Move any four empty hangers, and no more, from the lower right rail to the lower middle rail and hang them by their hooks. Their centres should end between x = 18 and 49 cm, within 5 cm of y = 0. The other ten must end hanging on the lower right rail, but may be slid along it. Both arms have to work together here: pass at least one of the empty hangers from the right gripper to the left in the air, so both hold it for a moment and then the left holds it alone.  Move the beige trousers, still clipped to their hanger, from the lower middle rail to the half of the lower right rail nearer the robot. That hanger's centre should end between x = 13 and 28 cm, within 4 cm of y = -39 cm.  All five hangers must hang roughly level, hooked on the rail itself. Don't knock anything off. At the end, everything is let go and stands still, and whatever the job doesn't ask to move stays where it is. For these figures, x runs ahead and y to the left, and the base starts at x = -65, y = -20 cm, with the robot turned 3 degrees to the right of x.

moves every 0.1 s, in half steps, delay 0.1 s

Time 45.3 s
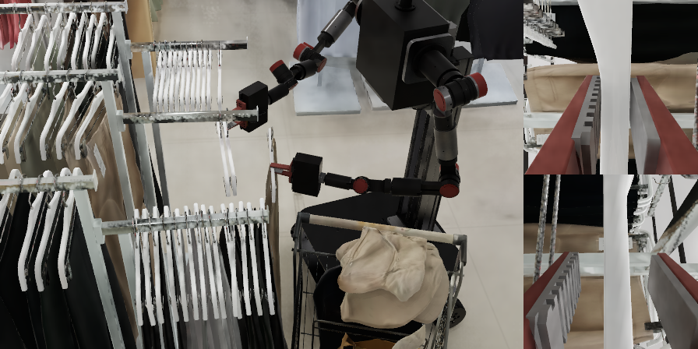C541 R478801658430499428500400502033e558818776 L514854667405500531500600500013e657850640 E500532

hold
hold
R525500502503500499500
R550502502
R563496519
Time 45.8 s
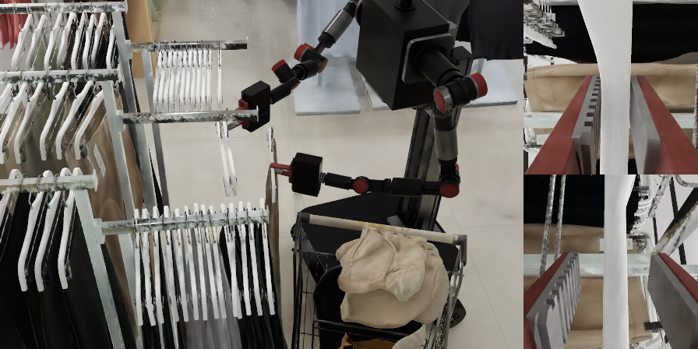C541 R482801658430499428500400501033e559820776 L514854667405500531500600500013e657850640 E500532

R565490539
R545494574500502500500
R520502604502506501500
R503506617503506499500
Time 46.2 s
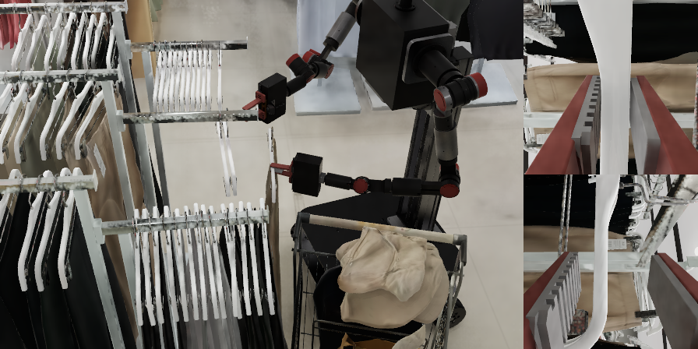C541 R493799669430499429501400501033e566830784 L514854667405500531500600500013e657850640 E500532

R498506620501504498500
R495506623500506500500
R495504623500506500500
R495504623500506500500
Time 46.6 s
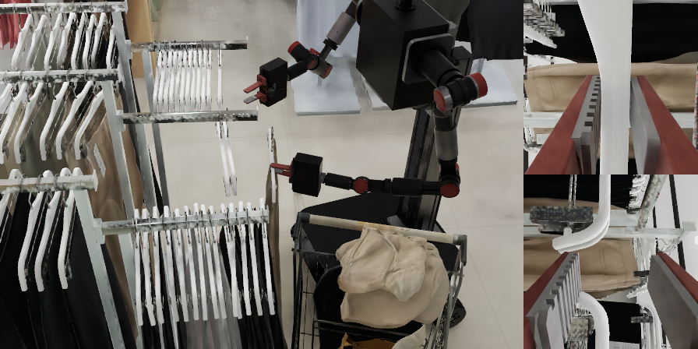C541 R493799694427499431500400500033e566840801 L514854667405500531500600500013e657850640 E500532

R495504623
R495504623503506499500
R495504623503506499500
R493504622500506500500e497504611
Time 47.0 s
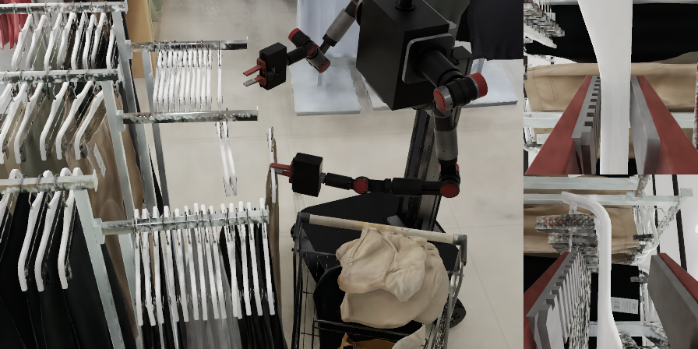C541 R493799717425500434500400500033e566845818 L514854667405500531500600500013e657850640 E500532

R488504623502506501500
R479504613
R471502604
R470502583
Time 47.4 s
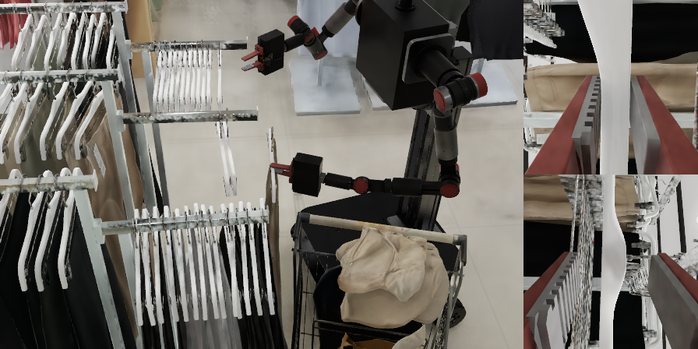C541 R490800745423501436500400499033e565844844 L514854667405500531500600500013e657850640 E500532

R473500563
R485500531
R495500509
hold
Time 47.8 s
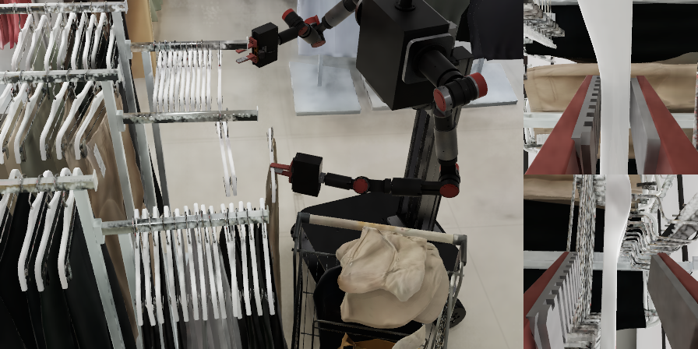C541 R485800756423501437500400498033e564840858 L514854667405500531500600500013e657850640 E500532

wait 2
R476498509497500501500
R452496518
R446498518
R451496509
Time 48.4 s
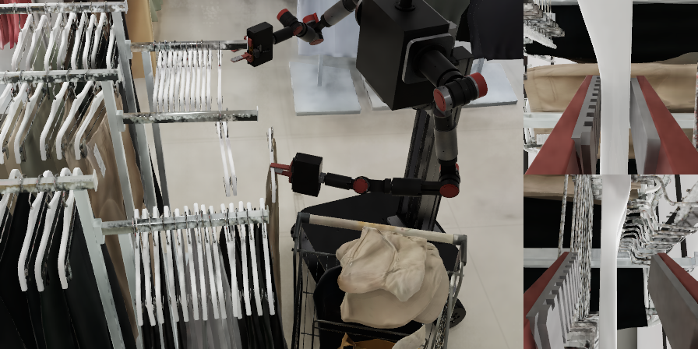C541 R479800757423500436500400500033e562838860 L514854667405500531500600500013e657850640 E500532

R454498504
R456498500
R475498500500500500467
R494498500498500499467
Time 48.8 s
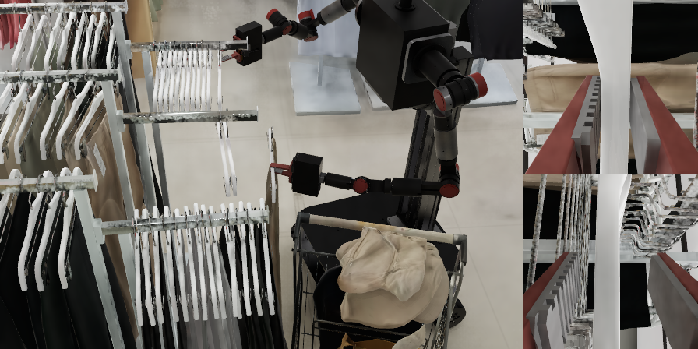C541 R470800758423500436500400500028e557835861 L514854667405500531500600500013e657850640 E500532

R500498500499500502477
R500500500500500500488
R500500500500502500488
R500498500500502500488
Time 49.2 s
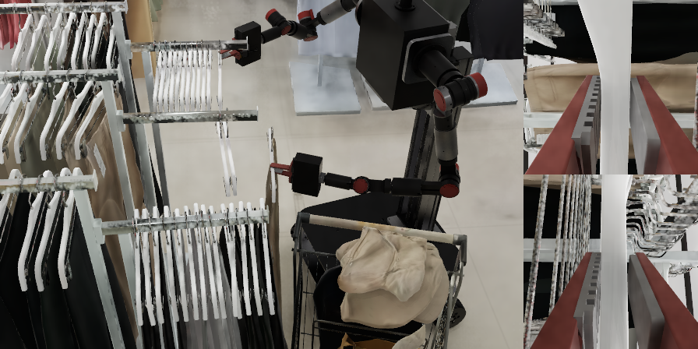C541 R470800758423500437501400500013e556835861 L514854667405500531500600500013e657850640 E500532

R500486500
R498474499
R500468500
R500470500
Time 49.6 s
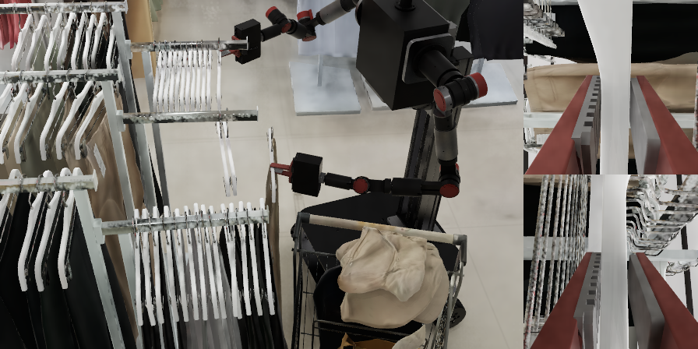C541 R469797758422500437500400499013e555834860 L514854667405500531500600500013e657850640 E500532

R500482500
R500494500
hold
hold
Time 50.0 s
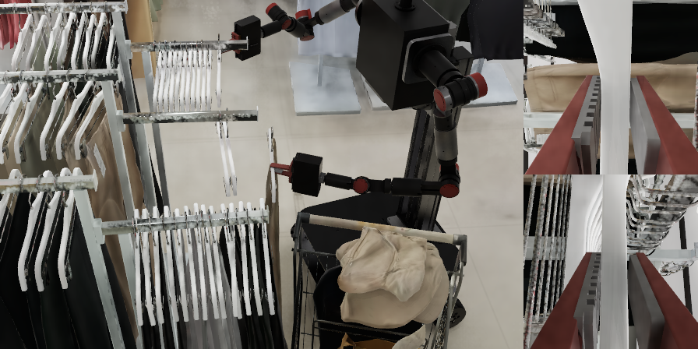C541 R469794758422500437500400500013e553833859 L514854667405500531500600500013e657850640 E500532

R525500500
R551500500
R566502499
R571502501
R571500503
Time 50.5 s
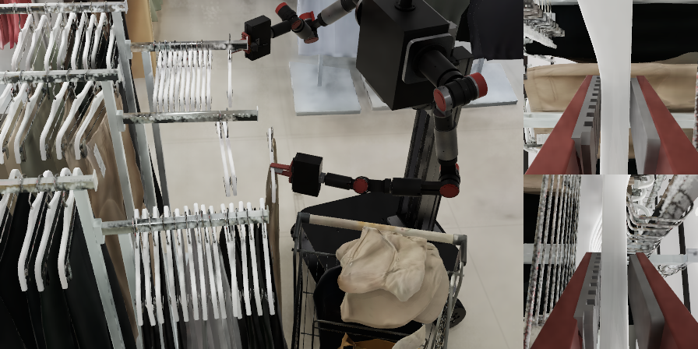C541 R481794758422500437501400499013e558836859 L514854667405500531500600500013e657850640 E500532

R566500503
R566502505
R566500505
R561500487500498500490
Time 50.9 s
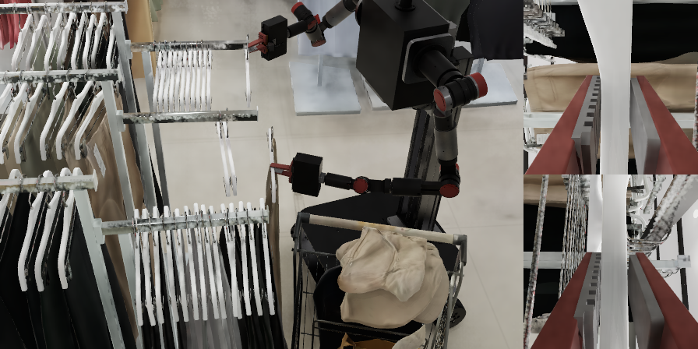C541 R495794758422500437501400499013e565840858 L514854667405500531500600500013e657850640 E500532

R556500470
R534500431498498499490
R514498395498496499490
R507494378
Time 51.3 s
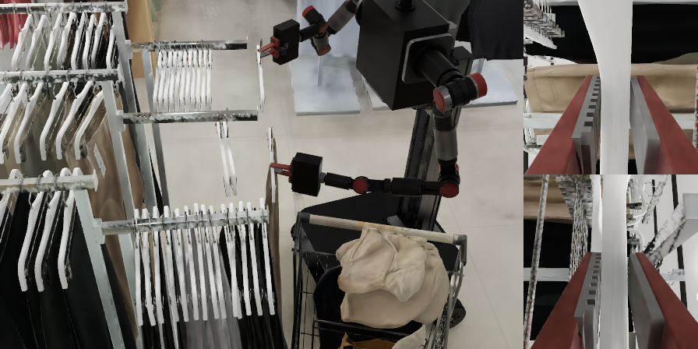C541 R504795748423500436501400500013e569844846 L514854668405500531500600500013e657850640 E500532

R508494374500496500490
R508494374
R506494374498496499490
R509494372
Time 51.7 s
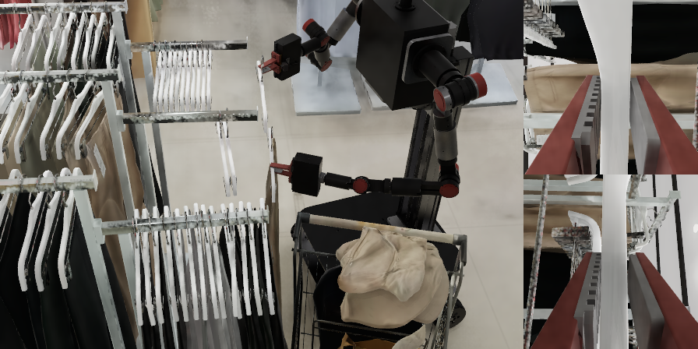C541 R505795722425500434500400499013e568846820 L514854668405500531500600500013e657850640 E500532

R508494374499496502490
R508494374499494502490
R506494375
R508494374500496500490
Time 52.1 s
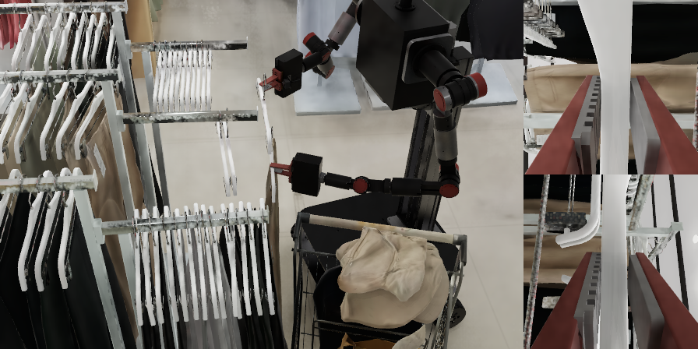C541 R506795695427500432500400500013e569841800 L514854668405500531500600500013e657850640 E500532

R511494373
R508494382498496499490
R510492389
R507492416499498502490
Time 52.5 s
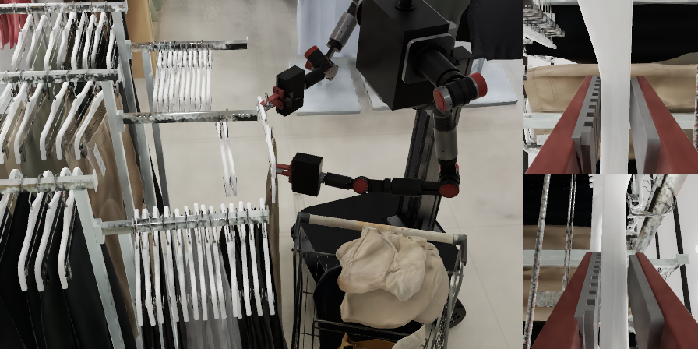C541 R507796669429501430499400500013e570831783 L514854668405500531500600500013e657850640 E500532

R507492435e489460463
R503494467e485478482
R503494492
hold
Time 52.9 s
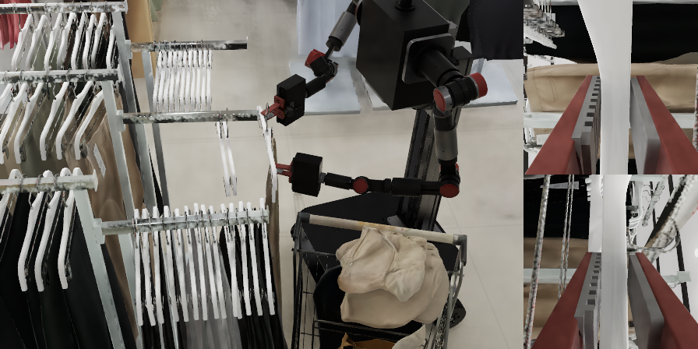C541 R508795658429500429500400500013e569825775 L514854668405500531500600500013e657850640 E500532

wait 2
R482498498500496500490
R465496499
R445496501
R437498498
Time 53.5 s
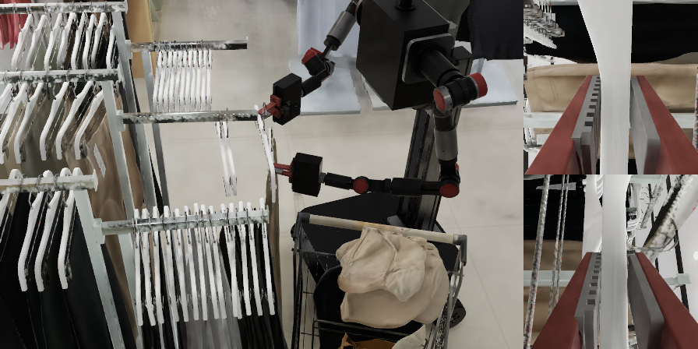C541 R503794657431500428500400500013e565823776 L514854667405500531500600500013e657850640 E500532

R433498499
R433496499
R444502498
R456508500
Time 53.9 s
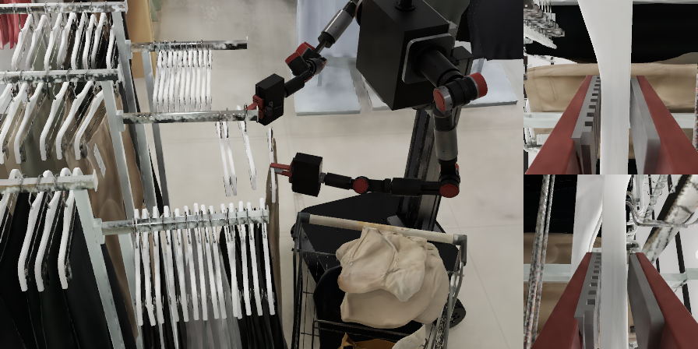C541 R490795657431500428500400500013e558819776 L514854667405500531500600500013e657850640 E500532

R475516500
R489522501
R497526501e522514499
R499526502e523514499
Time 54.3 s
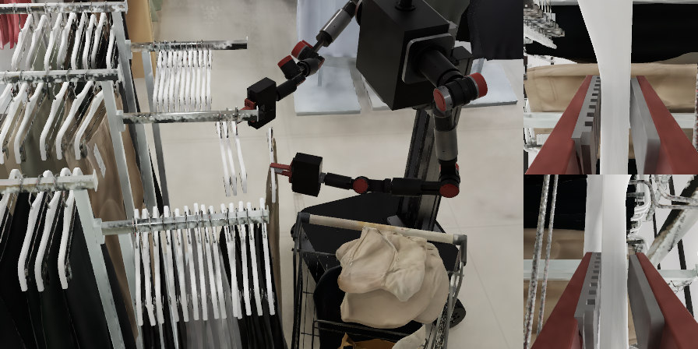C541 R484798657431500428501400500013e556818777 L514854667405500531500600500013e657850640 E500532

R501516503499500497521
R502506501501500498521
R500502500502500501515
hold
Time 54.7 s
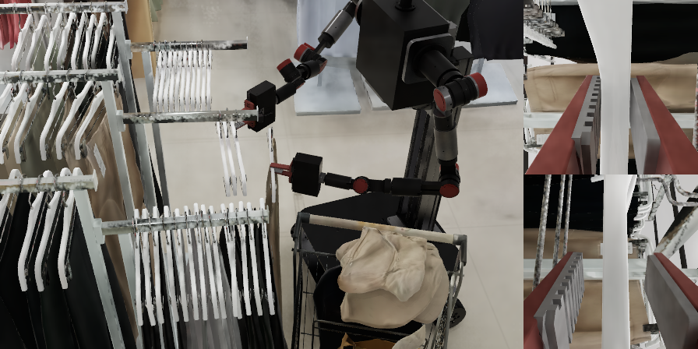C541 R485801658431500428500400500031e558820777 L514854667405500531500600500013e657850640 E500532

hold
hold
R525502502
R549502504
R553496530
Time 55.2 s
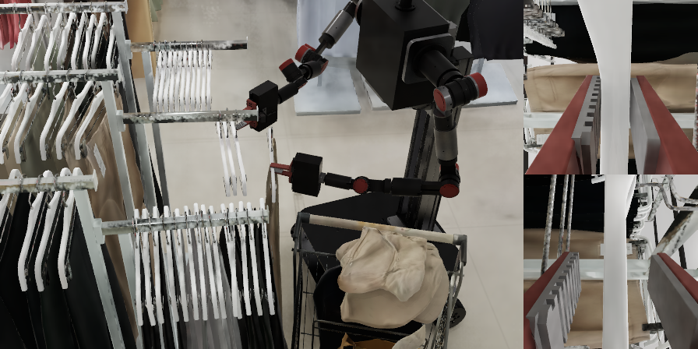C541 R488801658431500428500400500033e560822778 L514854667405500531500600500013e657850640 E500532

R546490558
R523498590501510498500
R504502613501520498500
R495504623500522500500
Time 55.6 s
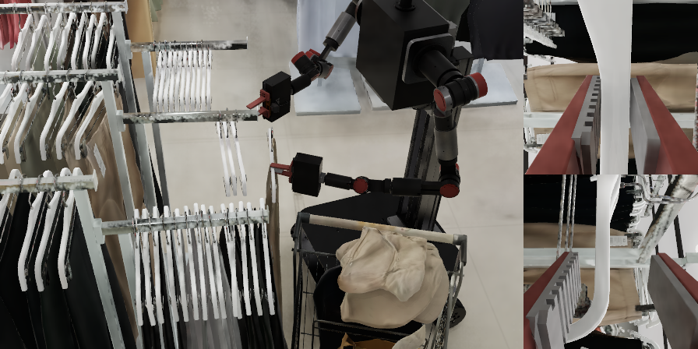C541 R496799672428500431500400500033e567831785 L514854667405500531500600500013e657850640 E500532

R494504625500522500500
R493506626500522500500
R494506625500520500500
R494506625503520499500
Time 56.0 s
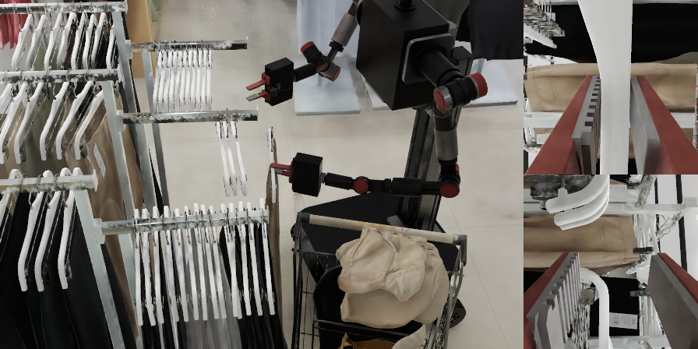C541 R495799698418499443500400501033e575841796 L514854667405500531500600500013e657850640 E500532

R494504625503520499500
R494502625500520500500
R491504626500520500500
R478504621502518501500
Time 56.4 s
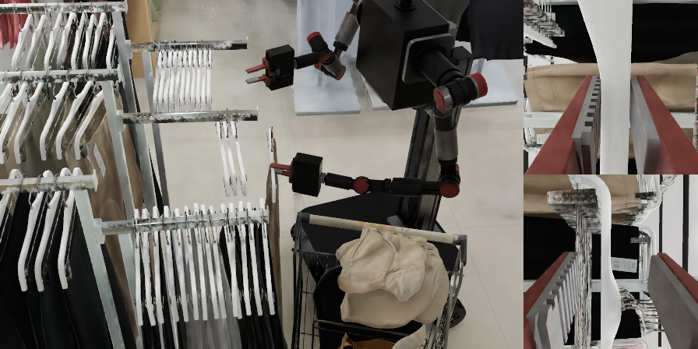C541 R494799725410500456500400500033e580846808 L514854667405500531500600500013e657850640 E500532

R462504618502516501500
R442502599500510500500
R429502580
R436500559e442492565
